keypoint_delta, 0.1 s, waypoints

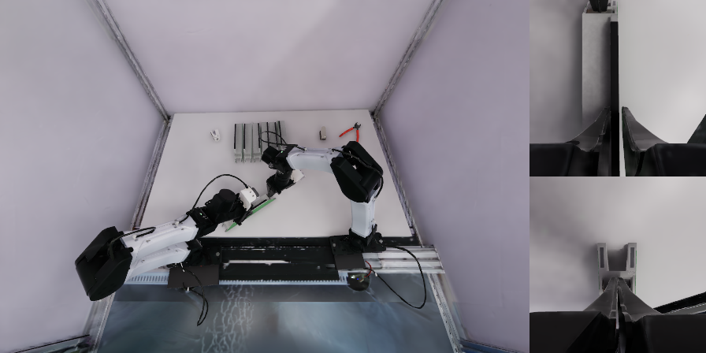R 6 813 373, -12 99 -6, 57 2 -82, 0. L -84 797 293, 65 62 45, 57 0 -82, 7. Camera 852, -3 87 49, 100 3 0

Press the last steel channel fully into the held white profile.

R484493490475495489475496489 L500500500496500507503500495
